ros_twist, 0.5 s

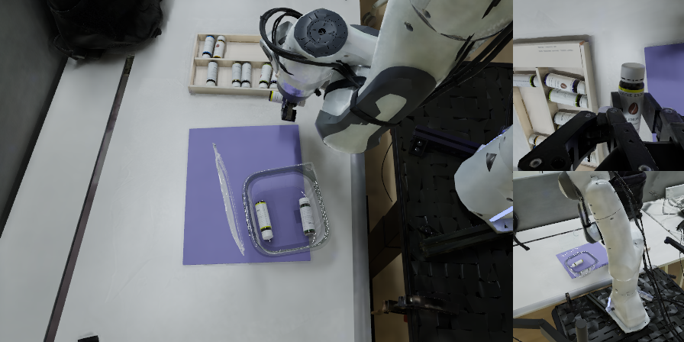R 407 -181 106, 8 -37 -92, 10 93 -37, 22. Camera 436 378 842, 3 -46 -89, -100 -7 0

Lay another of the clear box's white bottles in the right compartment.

twist: {linear: {x: 0.060, y: -0.269, z: -0.028}, angular: {x: 0.21, y: -0.44, z: -1.63}}
gripper: {position: 0.000}
